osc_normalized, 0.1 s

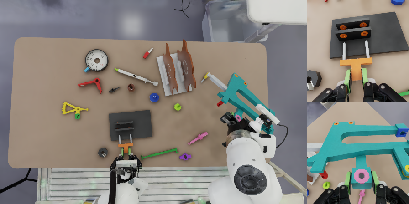R 477 -340 238, 40 -30 -86, -64 -77 -3, 37. L 335 71 31, 72 7 -70, 9 -100 0, 18. Camera 476 10 1020, 8 -6 -99, 0 -100 6

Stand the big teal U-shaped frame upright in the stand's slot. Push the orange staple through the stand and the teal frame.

[-0.053, 0.079, 0.104, 0.005, 0.008, 0.005, 0.99, 0.000, 0.000, 0.000, 0.000, 0.000, 0.000, 0.99]
